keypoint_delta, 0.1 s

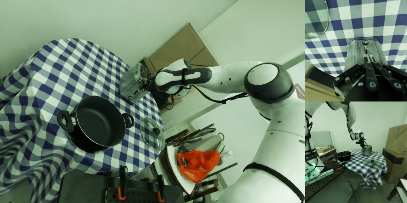R 400 466 808, 1 96 29, -100 1 1, 0. Camera 621, 48 45 75, 68 -73 0

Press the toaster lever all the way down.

R500536504493499503502499503
